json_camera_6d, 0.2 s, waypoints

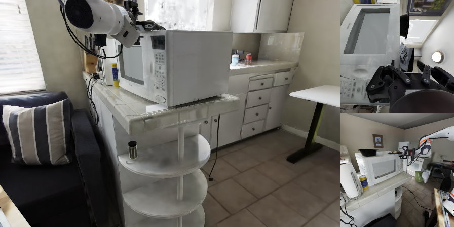R -117 -348 763, 29 -33 90, 0 -94 -34, 78. Camera 276, 0 -93 -36
{"arm": {"position": [-0.117, -0.348, 0.763], "rotation": [-0.957, -0.102, 0.273, 0.002, -0.940, -0.341], "gripper": 0.078}}

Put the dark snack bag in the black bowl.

{"arm": {"position": [-0.119, -0.348, 0.761], "rotation": [-0.957, -0.101, 0.270, 0.002, -0.939, -0.344], "gripper": 0.078}}
